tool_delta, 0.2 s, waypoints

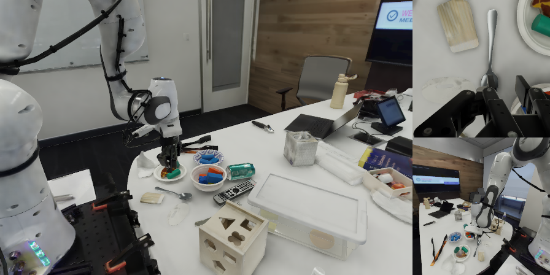R -139 522 785, 0 100 0, 42 0 91, 31. Camera 646, 0 45 89, 100 1 0

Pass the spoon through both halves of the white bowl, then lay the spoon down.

R502493469502500500499
